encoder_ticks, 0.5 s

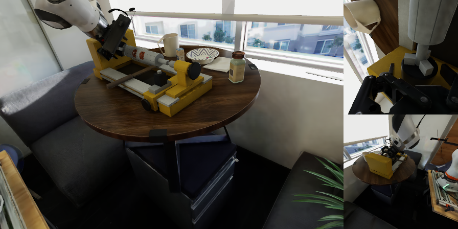R joints 25 12 -7 -121 91 171 -165, 663 165 114, 62 34 -70, -76 4 -65, 89. Camera 218 -588 370, 54 59 -60, 67 -73 -11
2334,2189,1966,669,3085,3999,173,89

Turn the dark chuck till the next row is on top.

2341,2189,1958,669,3085,3997,171,89
